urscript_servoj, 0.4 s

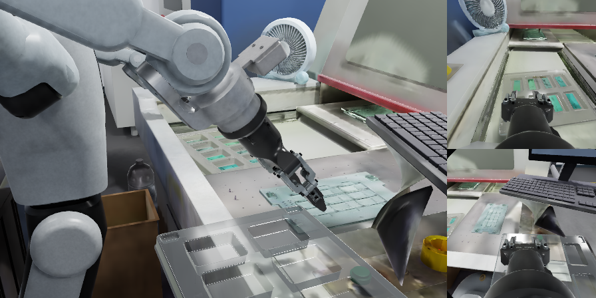R joints -28 -49 -19 124 114 -23 -11, 371 -451 248, 63 5 -78, 7 -100 0, 55. L joints 151 -10 -105 -121 -101 26 -26, 459 417 99, 69 0 -73, 2 -100 2, 54. Camera 67 -944 555, 30 88 -37, 95 -33 -1
servoj([-0.4909, -0.8505, -0.3263, 2.1725, 1.9874, -0.3998, -0.1909]) # right
rq_move(117) # right
servoj([2.6334, -0.1708, -1.8313, -2.1173, -1.7667, 0.4577, -0.4605]) # left
rq_move(119) # left

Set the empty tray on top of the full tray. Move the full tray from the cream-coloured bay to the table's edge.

servoj([-0.5252, -0.8848, -0.4338, 2.1008, 1.9096, -0.3509, -0.3057]) # right
rq_move(138) # right
servoj([2.6356, -0.0391, -1.8137, -2.0568, -1.8658, 0.4117, -0.5967]) # left
rq_move(136) # left
